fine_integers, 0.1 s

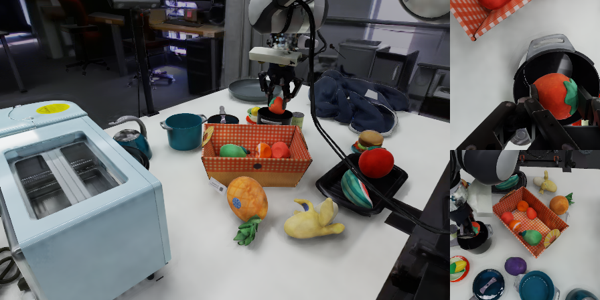R 688 -263 124, 1 2 -100, 98 18 1, 44. Camera 242 447 454, 59 -62 -52, -73 -69 0
68825,-26335,12366,-20138,-24057,-272,4421

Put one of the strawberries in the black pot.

69761,-28216,11176,-20477,-23780,-76,414
